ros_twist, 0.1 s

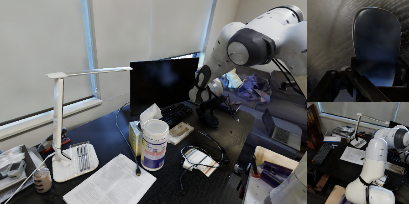R 437 -393 56, -22 -31 -92, 51 77 -38, 66. Camera 235 553 596, 50 -73 -47, -80 -60 8

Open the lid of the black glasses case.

twist: {linear: {x: 0.008, y: 0.020, z: 0.005}, angular: {x: -0.51, y: 0.33, z: 0.01}}
gripper: {position: 0.026}
